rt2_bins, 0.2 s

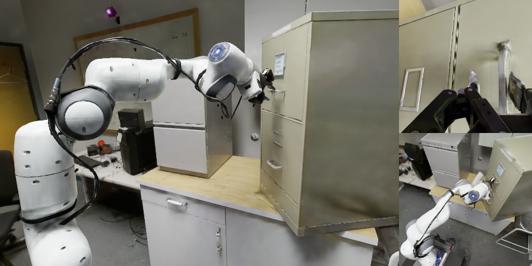R 709 -313 529, 89 -18 -42, 34 -35 88, 43. Camera -169 -558 590, 81 54 -23, 55 -83 -5

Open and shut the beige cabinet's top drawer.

0 128 128 128 128 129 128 246
